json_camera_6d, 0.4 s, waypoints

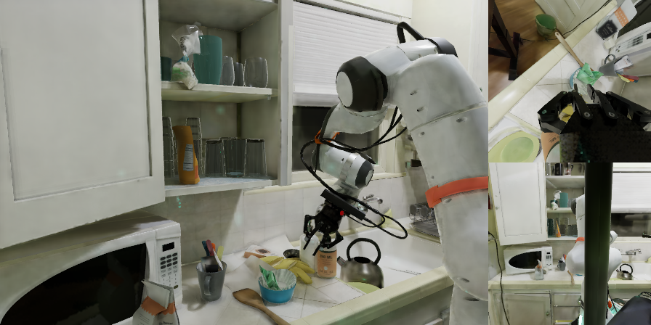R 207 272 971, -55 82 -16, -82 -51 27, 30. Camera 523, -1 -100 -10
{"arm": {"position": [0.207, 0.272, 0.971], "rotation": [-0.138, -0.276, -0.951, -0.821, -0.506, 0.265], "gripper": 0.030}}

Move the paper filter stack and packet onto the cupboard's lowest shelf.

{"arm": {"position": [0.189, 0.309, 0.986], "rotation": [0.037, 0.162, -0.986, -0.838, -0.532, -0.119], "gripper": 0.030}}
